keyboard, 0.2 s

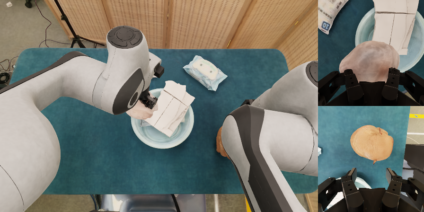R 258 575 144, 1 100 0, 1 0 -100, 59. L -60 629 264, 1 100 0, 82 -1 -57, 53. Camera 849, 1 93 36, 100 -1 0

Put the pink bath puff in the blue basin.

R> x1 L> d48 f1 s7 x40
